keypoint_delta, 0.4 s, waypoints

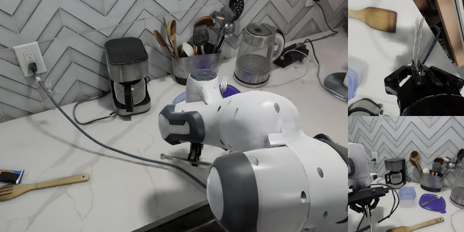R 70 838 693, -1 100 0, -30 0 -96, 14. Camera 896, 0 68 73, 100 0 0

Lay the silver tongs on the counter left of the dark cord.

R336457412493500488516500512
